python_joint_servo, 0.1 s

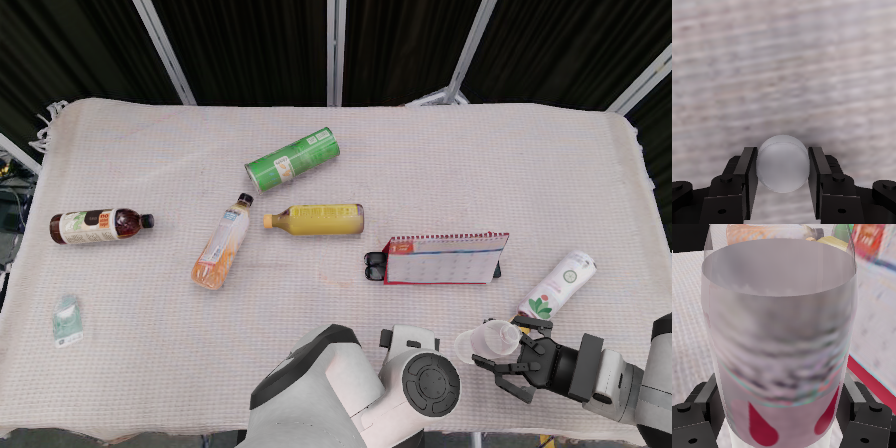R joints -4 12 -32 -156 73 102 148, 342 -248 110, 33 87 -37, 93 -36 0, 55. L joints -50 15 -3 -149 2 163 -94, 258 -97 27, 0 1 -100, -9 -100 -1, 27. Camera 243 13 867, 36 2 -93, 8 -100 1
right.servo_j([-0.068, 0.215, -0.550, -2.715, 1.277, 1.782, 2.575])
right.gripper.move(0.055)
left.servo_j([-0.877, 0.254, -0.052, -2.603, 0.035, 2.849, -1.648])
left.gripper.move(0.027)

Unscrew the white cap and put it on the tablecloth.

right.gripper.move(0.015)
left.servo_j([-0.880, 0.260, -0.047, -2.599, 0.051, 2.853, -1.670])
left.gripper.move(0.000)
